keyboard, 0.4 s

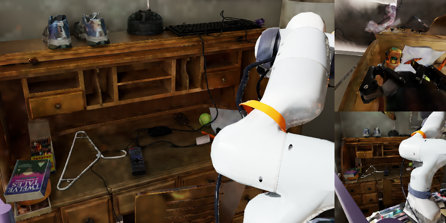R 482 592 1249, -1 96 27, -91 11 -41, 85. Camera 715, 0 43 90, 100 0 0

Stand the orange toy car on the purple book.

-
